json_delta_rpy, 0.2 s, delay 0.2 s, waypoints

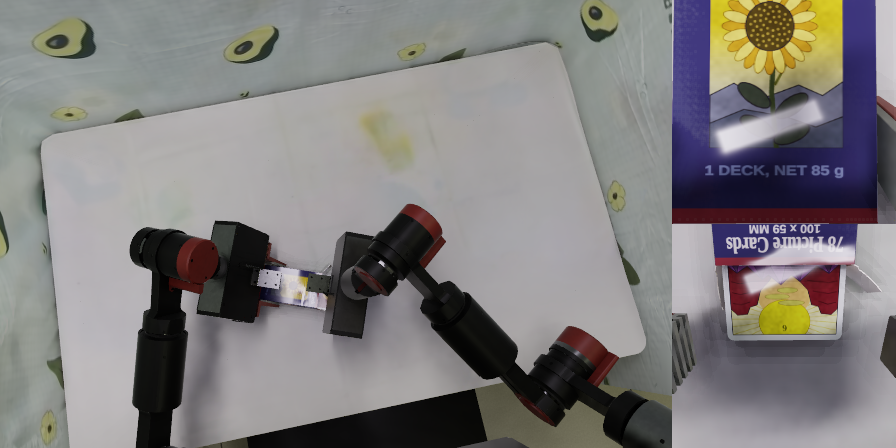R 299 7 59, 6 14 -99, 94 -34 0, 70. L 334 108 21, -15 -41 -90, -94 34 0, 60. Camera 222 24 976, 20 -4 -98, -20 -98 0

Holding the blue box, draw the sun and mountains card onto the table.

{"right": {"position": {"x": -1.2, "y": -2.7, "z": -6.2}, "rotation": {"roll": 0.0, "pitch": 0.0, "yaw": -0.1}}, "left": {"position": {"x": 0.0, "y": 0.0, "z": 0.1}, "rotation": {"roll": 0.4, "pitch": 0.1, "yaw": -0.3}, "grip": 0.81}}
